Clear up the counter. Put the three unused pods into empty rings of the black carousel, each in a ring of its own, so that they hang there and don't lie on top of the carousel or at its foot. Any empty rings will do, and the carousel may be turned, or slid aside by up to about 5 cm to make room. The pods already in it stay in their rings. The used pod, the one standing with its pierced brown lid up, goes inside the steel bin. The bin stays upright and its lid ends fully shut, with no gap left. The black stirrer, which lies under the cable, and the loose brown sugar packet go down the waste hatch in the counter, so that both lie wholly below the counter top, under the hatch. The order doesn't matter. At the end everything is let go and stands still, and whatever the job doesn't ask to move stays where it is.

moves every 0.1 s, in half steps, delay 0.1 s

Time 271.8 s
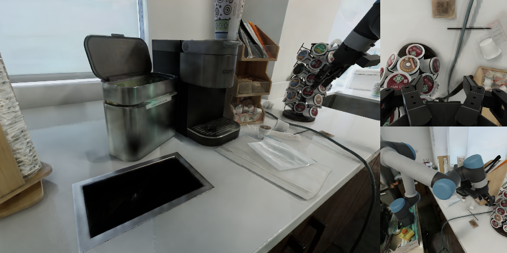C525 R625543435485591539414507450062

R312644472446406458500
R318638458448404459500
R341618456454414464500
R384586466466436474500
R429554478478460484500
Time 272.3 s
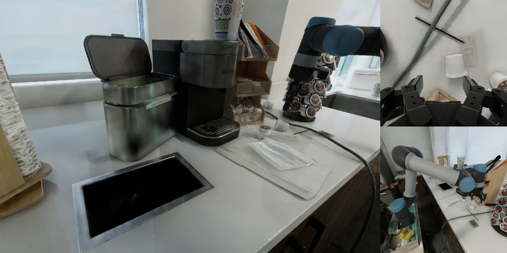C525 R596565430496600505451503413062

R461530489489478492500
R482516497494490497500
R492510501
R497506504
R499504504
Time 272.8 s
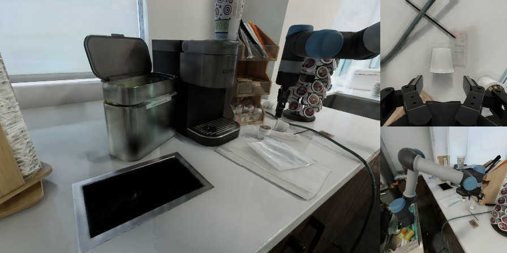C525 R592568428499600500459500409062

R499504504
hold
hold
hold
hold
